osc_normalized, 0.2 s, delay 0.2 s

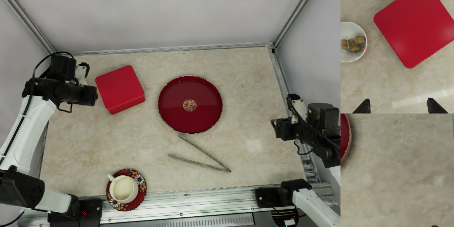R 245 -377 207, 62 6 -78, 8 -100 -1, 58. L 388 322 217, 41 -8 -91, -20 -98 0, 60. Camera -10 37 927, 40 -2 -92, -6 -100 0

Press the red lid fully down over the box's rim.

[0.000, 0.000, 0.000, 0.000, 0.000, 0.000, -0.33, -0.177, 0.080, -0.007, -0.010, -0.048, 0.036, -0.34]
